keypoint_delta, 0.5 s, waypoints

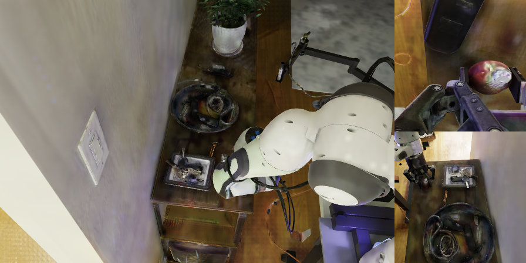R 148 1025 666, -4 94 35, -100 -6 5, 46. Camera 1046, 0 78 63, 100 0 0

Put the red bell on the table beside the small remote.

R505503498516500502484499502
